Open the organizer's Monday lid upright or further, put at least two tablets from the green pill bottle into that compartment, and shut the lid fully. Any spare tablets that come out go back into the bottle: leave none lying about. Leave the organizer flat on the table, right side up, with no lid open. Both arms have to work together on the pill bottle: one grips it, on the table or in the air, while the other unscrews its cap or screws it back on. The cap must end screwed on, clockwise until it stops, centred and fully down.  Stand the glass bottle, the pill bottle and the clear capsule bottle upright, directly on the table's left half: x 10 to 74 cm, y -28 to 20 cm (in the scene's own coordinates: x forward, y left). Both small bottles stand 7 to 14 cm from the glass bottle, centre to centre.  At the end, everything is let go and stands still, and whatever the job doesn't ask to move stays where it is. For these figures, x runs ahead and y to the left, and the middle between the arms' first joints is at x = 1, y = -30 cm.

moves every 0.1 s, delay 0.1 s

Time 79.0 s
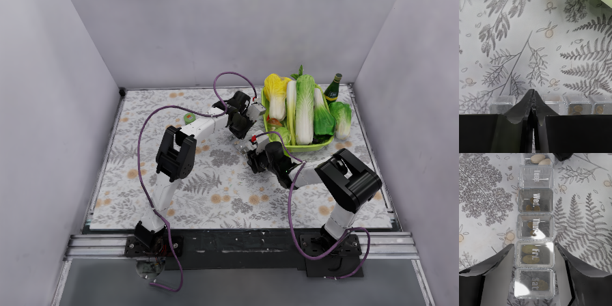C558 R515726383447549569580501560040 L508725407543585531560498420000

R505510497497501497490 L482490489505500496500
R505511497497501497490 L482500492504500497500
R505510497497501497490 L484507493503500498500
R505510497497501497490 L489507496503500498500
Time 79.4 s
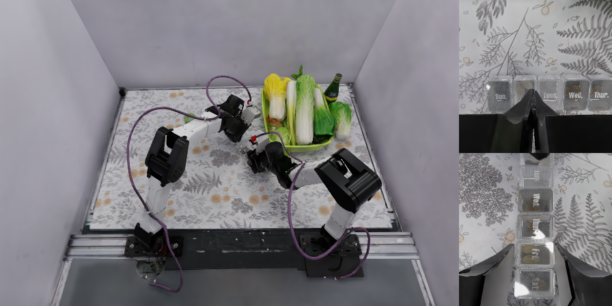C558 R515726383447549569580501560040 L503725403545583533560499420000

R505510496497501497490 L493505499503500498500
R505510496497501497490 L493506499
R505510496497501497490 L493508498
R505510496497500497490 L492504497
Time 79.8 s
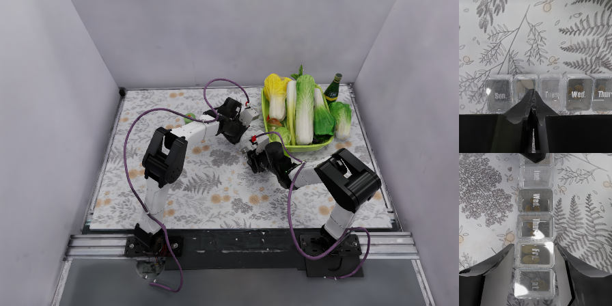C558 R515726383447549570580501560040 L503726403547581535559500419000

R505509496497500497490 L491500495
R505509496497500497490 L490489494499499500500
R505509496497500497490 L489478493
R505509496497500497490 L484473490502499496500
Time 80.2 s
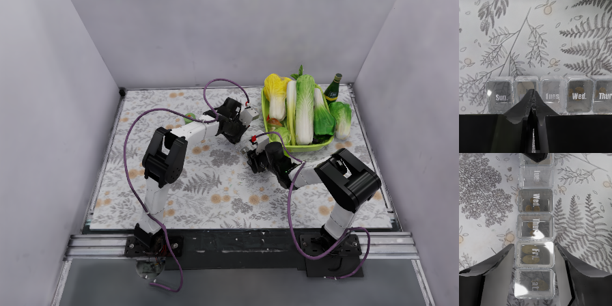C558 R515726384447549570580501560040 L503726404548580536559501419000

R505509496497500497490 L481468487506499491500
R505509496497500497490 L477470484511500485500
R505509496497500497490 L477475485516500480500
R505509496497500497490 L480480488519500476500
